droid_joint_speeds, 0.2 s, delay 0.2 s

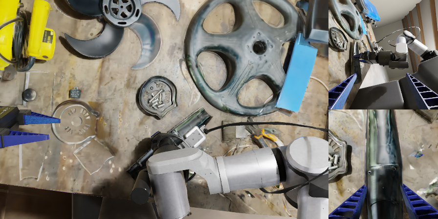R joints -55 -38 94 -116 -31 88 63, 215 -148 32, 23 -25 -94, -77 -64 -2, 68. L joints -19 45 -22 -60 140 93 135, 278 149 226, -2 -100 1, -29 2 96, 103. Camera 297 3 861, 3 -16 -99, -1 -99 16

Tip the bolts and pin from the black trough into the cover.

[0.01, 0.00, 0.01, -0.01, 0.05, 0.01, 0.03, 0.12, 0.00, 0.00, 0.00, 0.00, 0.00, 0.00, 0.00, 0.00]
